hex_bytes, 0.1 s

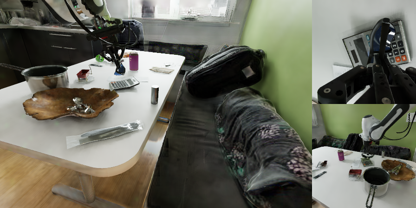R -177 214 762, 29 96 2, -95 29 -4, 7. Camera 331, 3 49 87, 100 -6 0

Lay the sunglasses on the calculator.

7FE8098247FB806800FFF
